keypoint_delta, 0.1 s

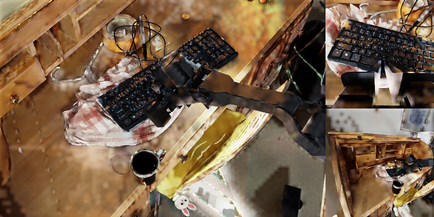R -1 1000 632, -50 78 38, 59 -1 81, 8. Camera 1049, 0 86 51, 100 0 0

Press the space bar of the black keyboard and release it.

R506470496477503463526502531
